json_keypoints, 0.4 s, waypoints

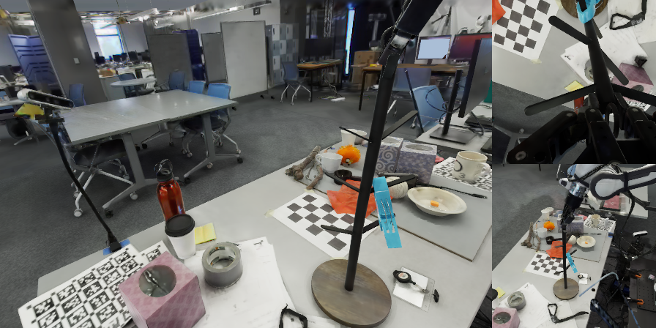R 601 71 512, 35 14 -93, -40 92 -1, 20. Camera 445 470 541, 71 -56 -44, -64 -76 -7
{"arm": {"points": [559.2, 53.6, 623.4, 609.2, 52.3, 512.5, 593.1, 89.3, 512.2]}}

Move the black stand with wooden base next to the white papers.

{"arm": {"points": [555.9, 52.9, 621.2, 609.4, 41.4, 509.9, 584.4, 98.6, 509.5]}}
